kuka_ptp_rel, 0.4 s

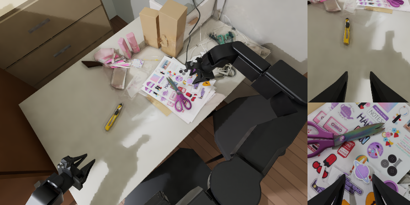R joints -78 83 77 -82 -88 64 60, 486 -439 44, 25 44 -87, 89 -46 2, 45. L joints 76 -64 -72 124 89 -9 -46, 469 129 97, 30 -73 -61, -93 -37 0, 38. Torso joints 220. Base. Camera 260 -96 722, 34 -17 -92, -62 -78 -9

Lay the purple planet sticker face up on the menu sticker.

R: PTP_REL {A1 0.99, A2 -1.36, A3 0.00, A4 0.43, A5 3.20, A6 1.43, A7 -3.61}
R: GRIP(46.1)
L: GRIP(38.5)
